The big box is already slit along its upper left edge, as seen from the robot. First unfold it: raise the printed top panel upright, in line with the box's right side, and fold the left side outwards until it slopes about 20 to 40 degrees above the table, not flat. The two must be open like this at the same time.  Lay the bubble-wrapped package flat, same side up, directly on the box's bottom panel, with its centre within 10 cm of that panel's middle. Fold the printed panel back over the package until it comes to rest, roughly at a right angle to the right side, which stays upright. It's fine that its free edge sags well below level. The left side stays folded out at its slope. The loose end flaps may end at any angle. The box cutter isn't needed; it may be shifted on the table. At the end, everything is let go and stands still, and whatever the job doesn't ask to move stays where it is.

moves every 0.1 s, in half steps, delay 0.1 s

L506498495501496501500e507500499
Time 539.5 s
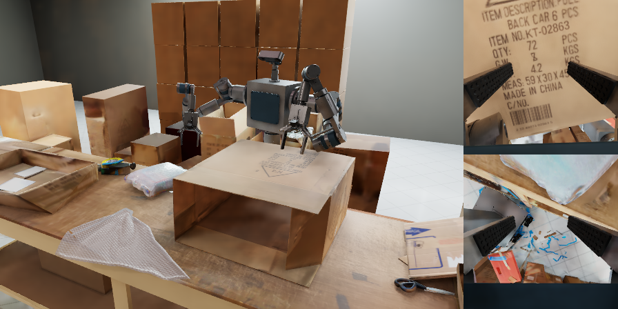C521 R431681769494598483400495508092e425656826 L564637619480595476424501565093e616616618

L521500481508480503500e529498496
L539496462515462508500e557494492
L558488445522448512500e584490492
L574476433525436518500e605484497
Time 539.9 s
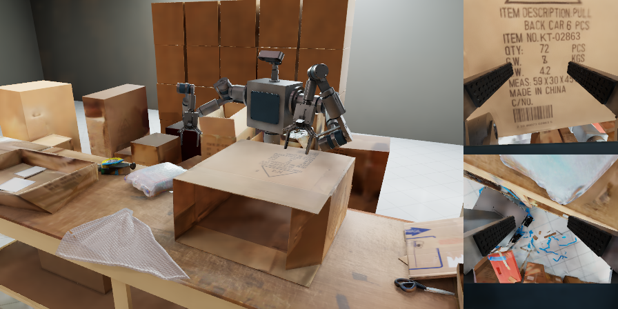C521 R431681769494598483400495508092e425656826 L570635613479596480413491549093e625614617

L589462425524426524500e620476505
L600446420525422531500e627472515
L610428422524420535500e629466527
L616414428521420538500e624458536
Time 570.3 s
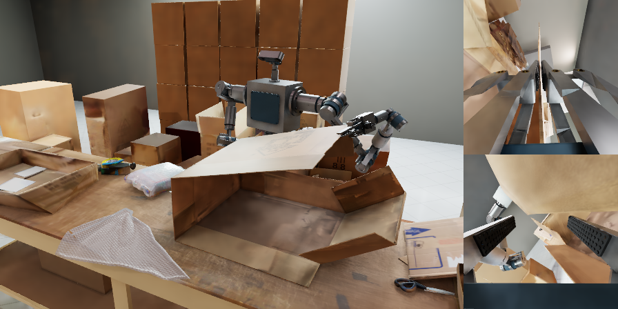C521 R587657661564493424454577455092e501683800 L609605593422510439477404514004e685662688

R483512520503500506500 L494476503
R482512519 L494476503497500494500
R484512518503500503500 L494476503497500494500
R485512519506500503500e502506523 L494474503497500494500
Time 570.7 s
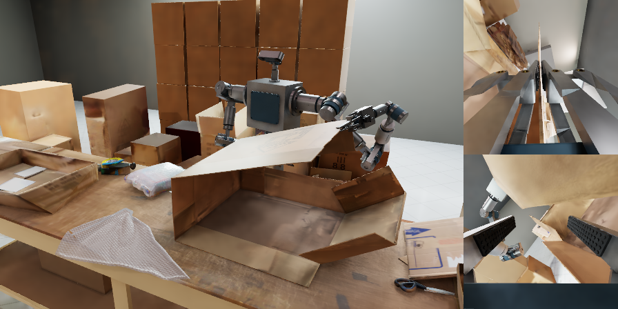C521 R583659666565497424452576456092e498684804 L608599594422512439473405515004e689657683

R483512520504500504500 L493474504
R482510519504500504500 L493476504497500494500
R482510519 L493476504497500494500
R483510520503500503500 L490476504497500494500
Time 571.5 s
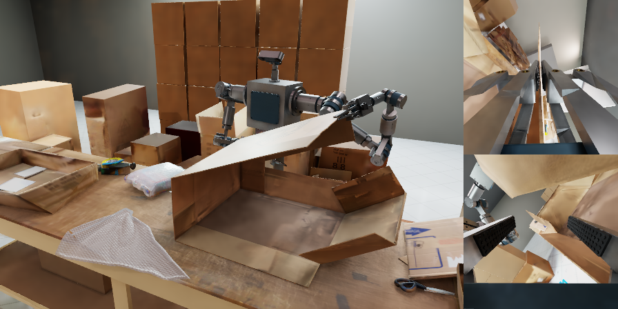C521 R576663674565504424450577461092e495686812 L604589596423515438467408519004e694647673

R481504520504498502500 L491474505496500496500
R481502520504498502500 L490476504497500494500e515466484
R479504519504498502500 L490476504497500494500e514462482
R479504519503496500500 L490478504497500494500
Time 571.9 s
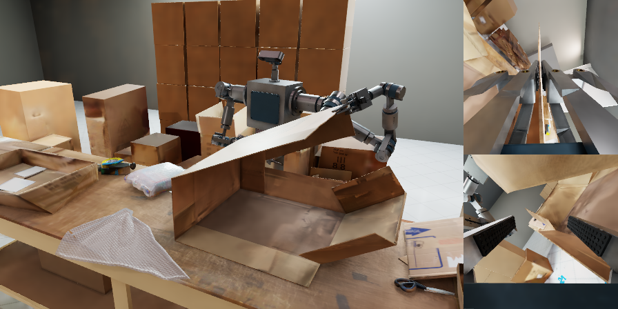C521 R572663678566507425449577462092e491687815 L602583597423517438463410521004e697639668

R479504519504496499500 L491476505
R481504520506498500500 L491476505497498494500
R482504519 L491478502497498494500
R481500517503498500500 L490478504497500494500
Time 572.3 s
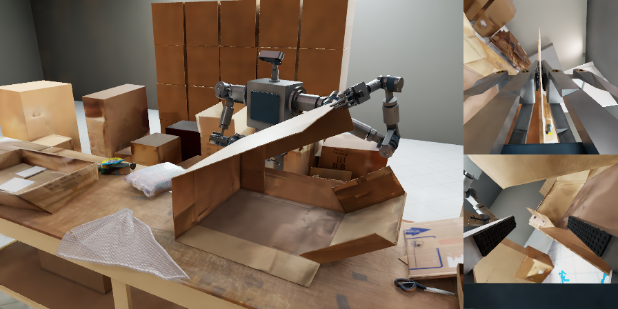C521 R568664682568509427450579463092e487687817 L600578599424518438460411523004e697633663

R479498516504496499500 L490476504
R478498517504494499500 L488476505496500496500
R479498519 L488478505497500494500
R479498519504496499500 L488476505497500494500
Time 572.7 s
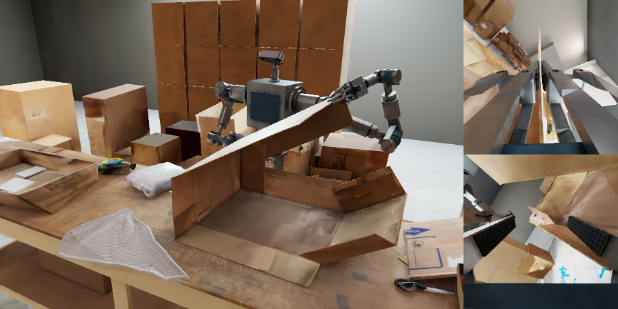C521 R564664686570510429452580464092e483687819 L598573600425520437457413525004e697626657

R479498519504496499500 L490476504497500494500e497464479
R478498517503496497500 L488478505497500494500
R479498516503496497500 L488480505
R479498516504496499500 L488478505496500496500
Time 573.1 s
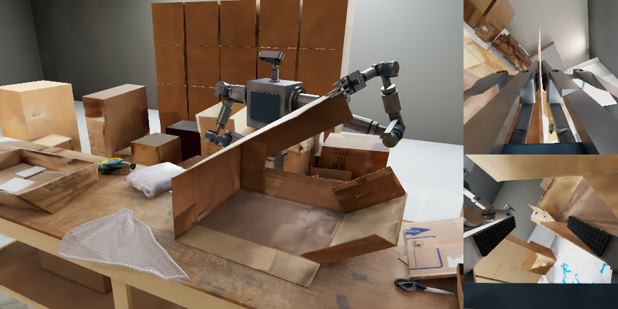C521 R559663690572511432455582465092e478686820 L595567601425521437454415527004e695618651

R479498516 L488478505497500494500
R479498516503498500500 L487478506497498494500
R478498517504496499500 L487476506496498496500
R478498517 L487478506497500494500
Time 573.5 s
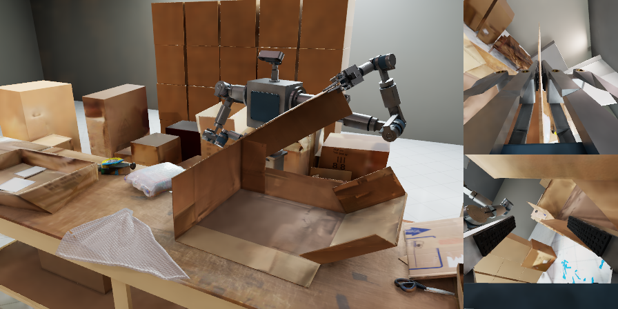C521 R555663694574513434456583466092e474686822 L593563603426522437451418528004e692610646

R478498517503498497500 L488478505497500494500
R478498517503496497500 L488476505497500494500
R479498516503496497500 L487478506
R478498514 L487480506497500497500
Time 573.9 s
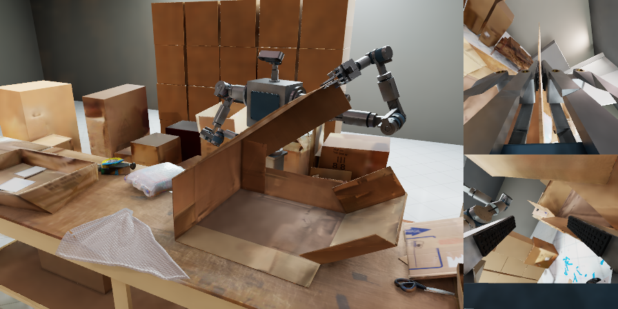C521 R550662697576513436459585467092e470685824 L590557604427524436448420530004e689602641

R477500516503498500500 L487480506496500496500
R477500516504498499500 L485480508497498494500
R477498516 L485478508497498494500
R477500516501498499500 L485478508497500494500
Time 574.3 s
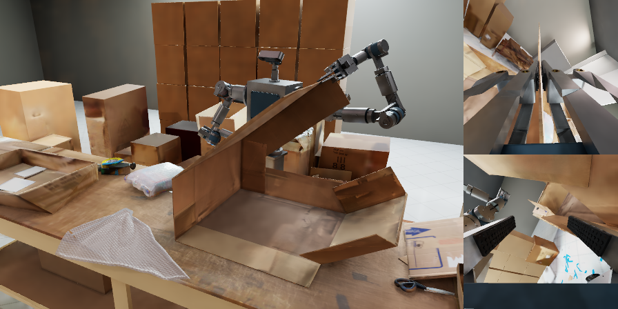C521 R545662701577513438460586468092e467684826 L587553606428525435445423531004e685595638

R477500516503498497500 L485478508497500494500
R477498516 L484478506
R478500514503498500500 L486480505497500497500
R479500513 L485482508496500496500
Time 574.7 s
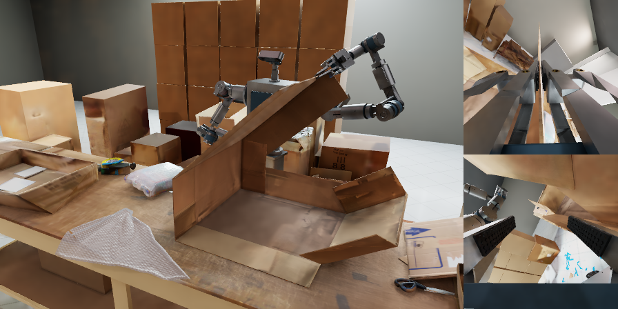C521 R540661705578514439461587469092e463683830 L583548608429527435442426533004e681586636

R477500513501500499500 L484480509497500494500
R475502514 L484480509497500494500e474464492
R475500514503500497500 L484480509496500496500
R477500516 L483482508497498494500
